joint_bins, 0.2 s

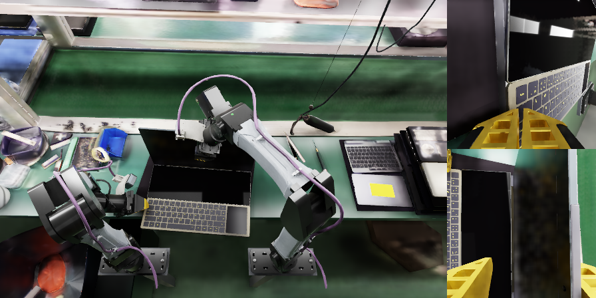R joints 36 94 90 -58 -13 -50, 302 30 215, 23 44 -87, 97 -7 22, 55. L joints 38 93 34 -56 43 45, 172 219 30, 17 -74 -65, -3 -67 74, 0. Camera -129 -26 913, 51 -2 -86, 0 -100 2

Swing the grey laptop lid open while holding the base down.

167 91 80 153 165 150 162 133 122 132 119 126 131 0
